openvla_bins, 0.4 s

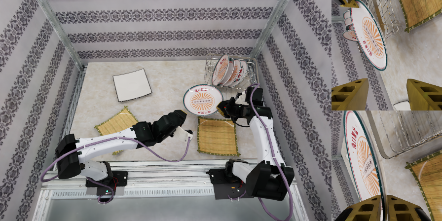R 256 -10 882, -52 -11 84, 53 74 42, 5. L 69 38 822, 55 -29 79, -35 77 53, 41. Camera 952, -1 -49 -87

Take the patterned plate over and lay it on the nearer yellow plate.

128 139 131 125 116 131 0 129 128 128 128 128 128 114
